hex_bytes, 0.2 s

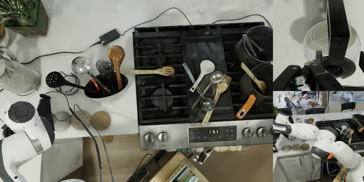R -508 809 6, -50 86 -13, 24 -1 -97, 50. Camera 942, 0 98 22, 100 0 0

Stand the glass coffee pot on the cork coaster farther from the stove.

7FE8058B18077FE81069E
